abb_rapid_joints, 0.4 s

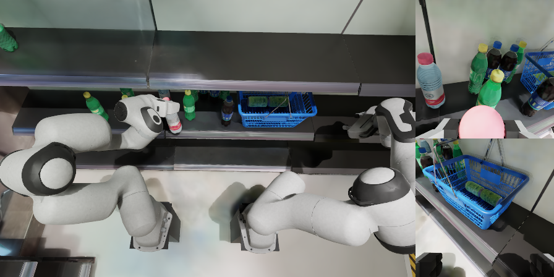R joints 47 -36 -98 -122 9 124 -54, 374 -649 286, 51 46 -73, 67 -74 0, 78. L joints -63 -35 55 -164 -31 191 94, 458 190 296, 65 -40 -64, -37 -91 19, 33. Camera -191 -4 1159, 47 0 -88, 1 -100 1
T_ROB_R: MoveAbsJ [47.1,-35.8,-98.2,-122.0,8.8,124.1,-54.1], vmax, fine, tool0;
T_ROB_R: g_MoveTo 78.0;
T_ROB_L: MoveAbsJ [-63.3,-35.2,55.3,-164.2,-31.0,190.9,93.9], vmax, fine, tool0;
T_ROB_L: g_MoveTo 33.3;

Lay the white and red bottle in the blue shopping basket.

T_ROB_L: MoveAbsJ [-41.6,-33.0,20.1,-167.7,-40.6,188.2,78.8], vmax, fine, tool0;
T_ROB_L: g_MoveTo 0.0;
